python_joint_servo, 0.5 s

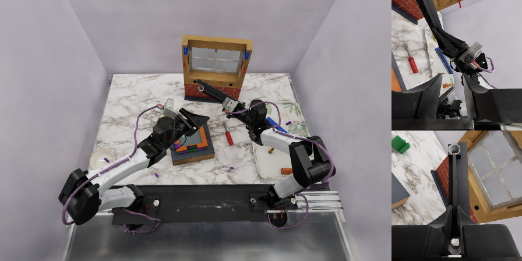R joints 20 89 42 40 -24 -46, 419 -105 188, 72 69 -11, 57 -47 67, 8. L joints -44 66 40 20 -2 -71, 272 6 264, 74 -66 -12, -14 -32 94, 40. Camera -167 47 949, 50 -1 -87, -2 -100 0
right.servo_j([0.343, 1.554, 0.733, 0.698, -0.421, -0.800])
right.gripper.move(0.008)
left.servo_j([-0.776, 1.158, 0.703, 0.345, -0.039, -1.238])
left.gripper.move(0.040)

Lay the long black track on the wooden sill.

right.servo_j([0.335, 1.834, 0.758, 1.044, -0.522, -1.263])
right.gripper.move(0.000)
